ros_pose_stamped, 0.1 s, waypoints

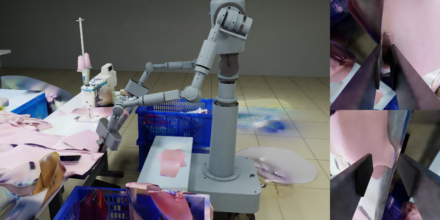R 633 -120 367, 50 8 -86, -85 -13 -50, 41. L 633 495 326, 41 -29 -86, 71 -49 50, 11. Base. Head 0 47. Camera 124 1910 1088, 11 -93 -34, -99 -12 0
right_pose: {position: {x: 0.6328, y: -0.1205, z: 0.3665}, orientation: {x: -0.734, y: 0.627, z: -0.168, w: 0.200}}
right_gripper: {position: 0.0407}
left_pose: {position: {x: 0.6334, y: 0.4951, z: 0.3258}, orientation: {x: 0.854, y: 0.450, z: 0.120, w: 0.232}}
left_gripper: {position: 0.0110}
base: {forward: 0.0000, left: 0.0000, turn_left: 0.000}
head: {pan: 0.000, tilt: 0.816}

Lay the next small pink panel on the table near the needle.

right_pose: {position: {x: 0.6329, y: -0.1202, z: 0.3672}, orientation: {x: -0.732, y: 0.629, z: -0.168, w: 0.201}}
right_gripper: {position: 0.0391}
left_pose: {position: {x: 0.6370, y: 0.4653, z: 0.3658}, orientation: {x: 0.853, y: 0.451, z: 0.126, w: 0.231}}
left_gripper: {position: 0.0000}
base: {forward: -0.0002, left: 0.0003, turn_left: 0.000}
